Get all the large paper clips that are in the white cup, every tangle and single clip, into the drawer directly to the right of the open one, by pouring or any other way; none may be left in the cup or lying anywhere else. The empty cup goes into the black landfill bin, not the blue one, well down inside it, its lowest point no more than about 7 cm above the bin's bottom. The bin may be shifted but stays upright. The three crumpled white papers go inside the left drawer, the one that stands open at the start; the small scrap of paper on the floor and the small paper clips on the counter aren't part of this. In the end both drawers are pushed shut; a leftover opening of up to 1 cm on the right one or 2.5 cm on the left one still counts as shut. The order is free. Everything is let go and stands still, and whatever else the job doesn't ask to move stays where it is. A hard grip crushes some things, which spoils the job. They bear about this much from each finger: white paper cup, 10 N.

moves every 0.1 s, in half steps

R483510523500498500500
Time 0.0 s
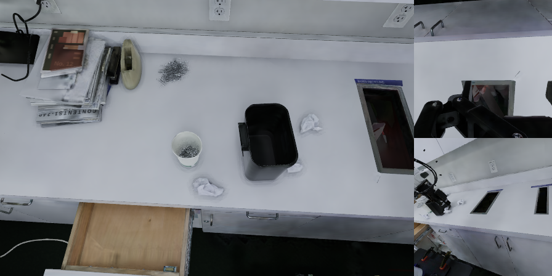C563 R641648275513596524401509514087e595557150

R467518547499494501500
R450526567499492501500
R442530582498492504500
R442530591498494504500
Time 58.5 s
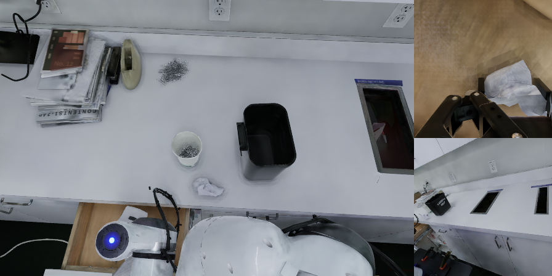C563 R439736268489599510410494456060e539605236

R497506506509502498528
R500506506509502498528
R500506506509502498528
R500504503507502499522
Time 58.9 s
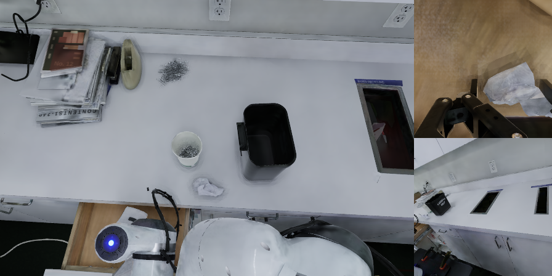C563 R439737269489599512410496456078e538605236

R499502501504502499514
R499498501503500500505
hold
hold
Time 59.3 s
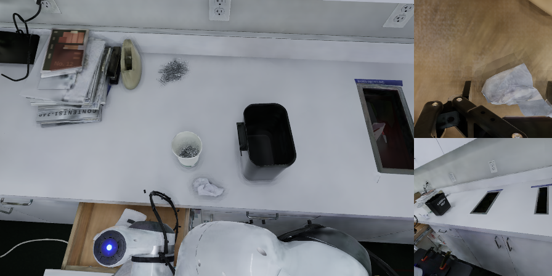C563 R438737269489598514410496456088e537605235

hold
hold
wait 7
R501452499
R501404499
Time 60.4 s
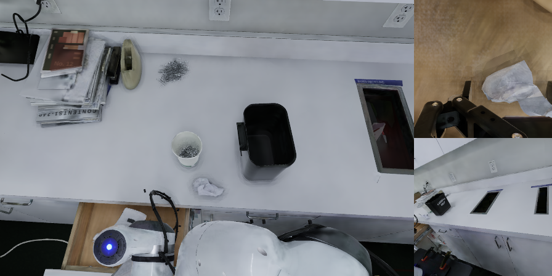C563 R438735270489598514410496456088e538603235

R511362501
R530338500
R569340505495496491500
R599354508493494490500
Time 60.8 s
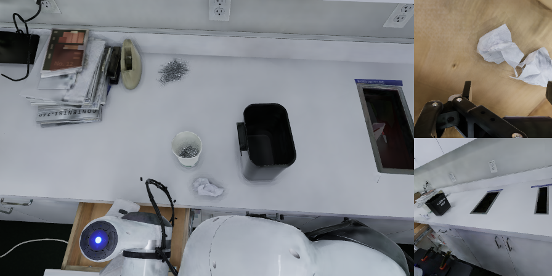C563 R437714273486598516410494457088e544592233

R617388510493492490500
R626418510495490488500
R624440506495490488500
R595460495493492490500
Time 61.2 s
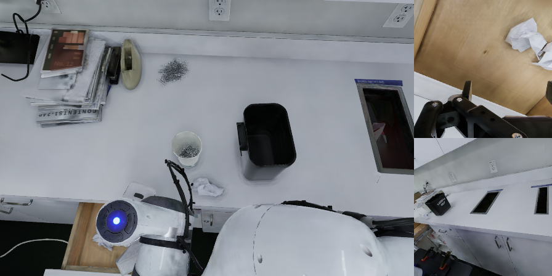C563 R451701278488598515411496454088e555579233

R588462496493488490500
R585460501495482491500
R592454509495478491500
R576460506495482491500
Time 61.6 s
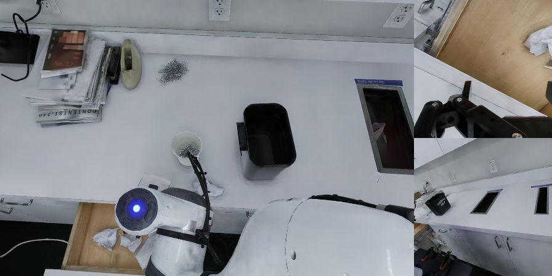C563 R461696282489598514414498449088e562573232

R579460512493476490500
R580460514494468487500
R576464512494468487500
R581460518495462486500
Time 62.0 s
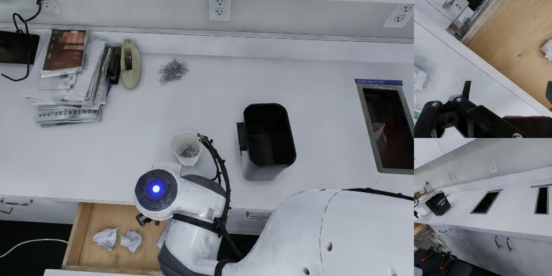C563 R471692287491599513422501438088e568569231

R583458519494454484500
R583458519494448481500
R580456519494446481500
R574458516494446481500
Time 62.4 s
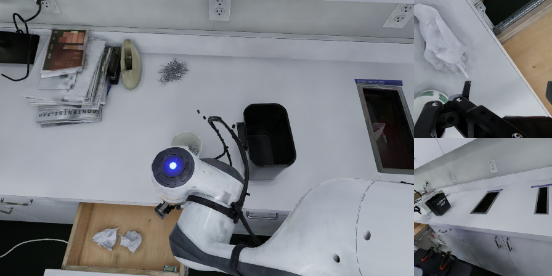C563 R482687293496599511439506421088e574566231

R572458513492446483500
R566462510492448483500
R558464507492454485500
R549468504492460488500
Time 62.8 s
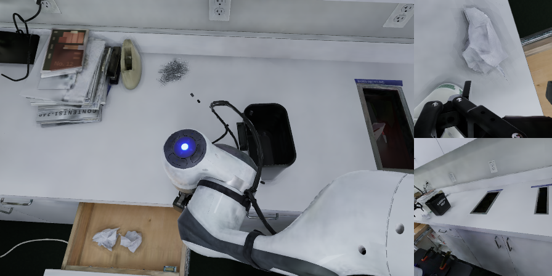C563 R491683298500599511459510409088e577564230

R533474494492472491500
R527478491492476491500
R523480490493478493500
R522480491493480493500
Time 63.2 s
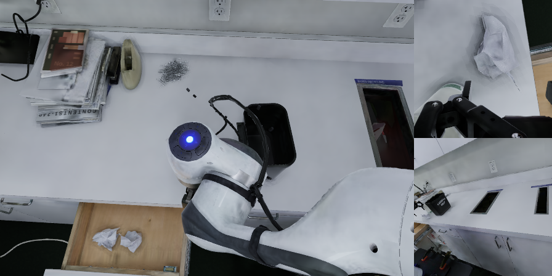C563 R494681300502599511470511405088e579563229

R522478494492482494500
R523478495492482494500
R521478497492482494500
R520478495493482495500
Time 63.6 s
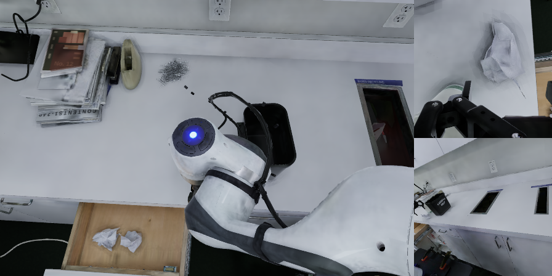C563 R497680301504599511476511404088e580563229

R515480492493486495500
R509482489493492495500
R505484485493494498500
R502486485493496498500
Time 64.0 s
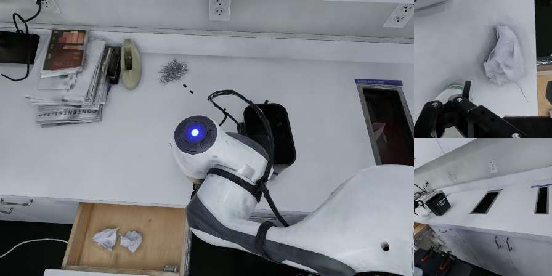C563 R498679302505599511480511403088e580562229

R503486486493496498500
R503486486493496498500
R502486490494496500500
R500490494
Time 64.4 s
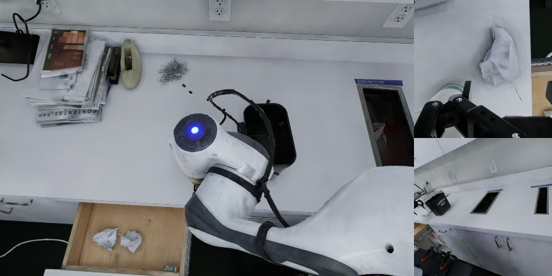C563 R498678300505600509481509402088e581562228

R500494497
hold
hold
hold
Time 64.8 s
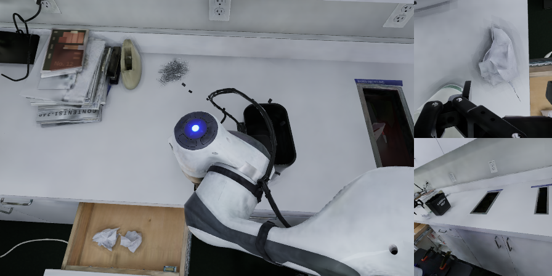C563 R499677300505600508482509402088e581562228

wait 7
R508530509500498494500
R519556515502494487500
R522574518502494487500
R517584519503496489500
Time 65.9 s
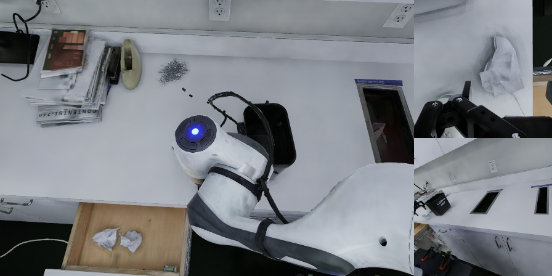C563 R502683300509599507485508401088e580563230

R506578519503498494500
R498570518506500497500
R491556519507502502500
R488548519508502500500
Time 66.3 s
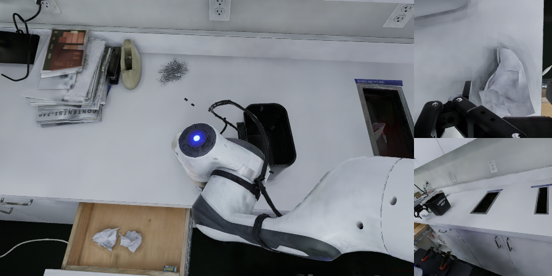C563 R504693301511599505486507401088e579567235

R486532518510502502500
R485520516510502502500
R485510513510502502460
R487506515510502502460
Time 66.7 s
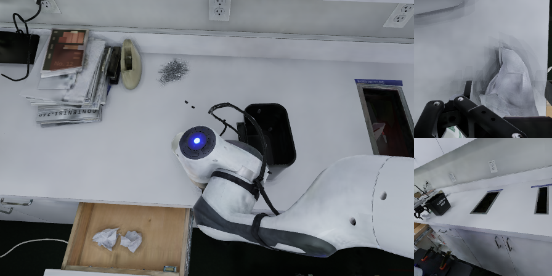C563 R504695301511599505486507401081e579568237

R488506514508502500460
R488506514508502500460
R490508509507502502460
R493506507504502502460
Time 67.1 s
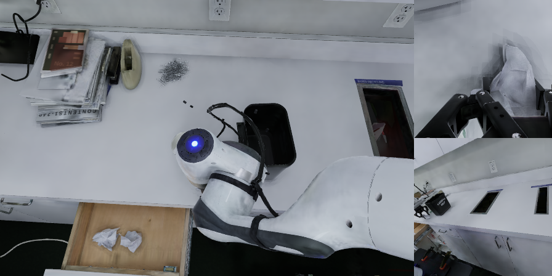C563 R503695303511599509486510402049e578569236

R497506503501500501460
R500504500500500500460
R500504500500500500460
R500504500500500500460
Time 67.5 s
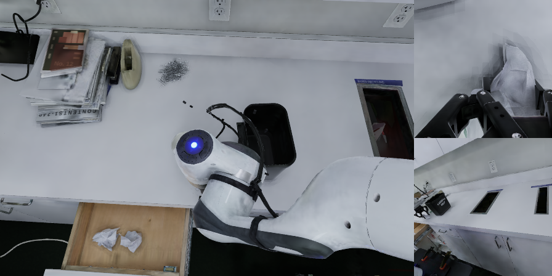C563 R502695303510599509485511402048e578569236

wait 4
R497468497
R493434493
R491400490
R492372480
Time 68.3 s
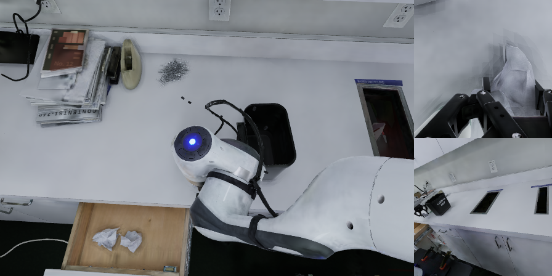C563 R500691304509599511484512402048e578568235

R504388478
R512418478496496496490
R520452477493496495490
R521474478493496495490
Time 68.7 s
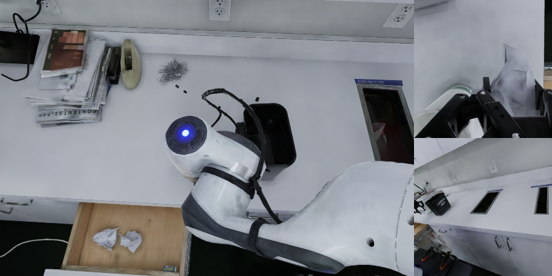C563 R498681304509599512484514402048e578564230

R521482478492496497490
R519482480492496497490
R516482482494498497490
R513484488
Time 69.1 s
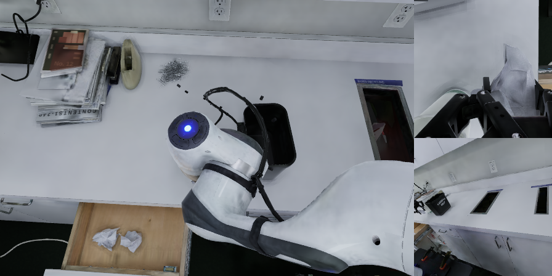C563 R500680302510599509485510402048e579563230

R508488490
R505494493
R502500496
hold
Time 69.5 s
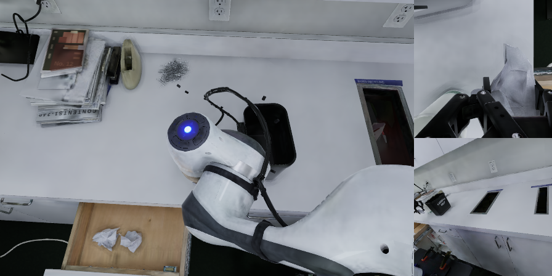C563 R501678301511599509486511402048e579562228

R500504503
R498502504
R498502504
R496502504
R496502504
R496502504
R496502504
R496502504
R469510490500504503490
R443518476501506504490
R418526464501510507490
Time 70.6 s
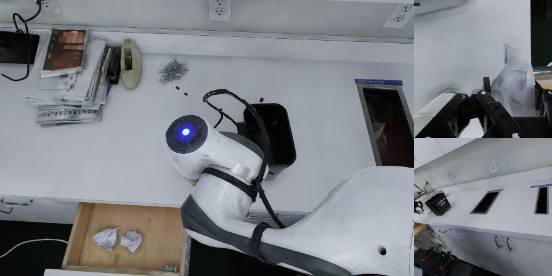C563 R499679299510599509484510402047e579563228

R424524469501510507490
R421528467502520511490
R424530467504530516490
R435526473505530514490
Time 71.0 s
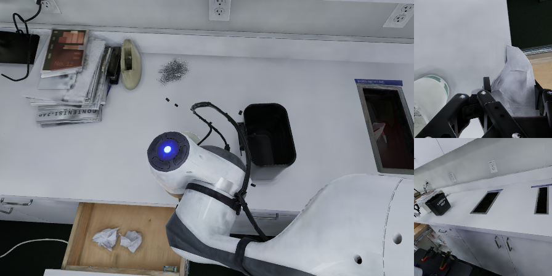C563 R488682292506600508476509403047e575564229

R438528467505534517490
R441528462508540520490
R441534453507546523490
R442540445507550523490
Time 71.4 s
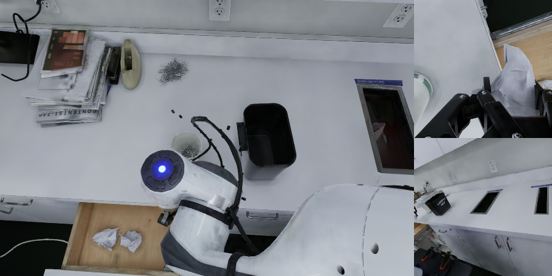C563 R479685287497600510457507410047e573565229

R442548442505546520490
R442554442504542516490
R444556448504538513490
R446566452504532510490
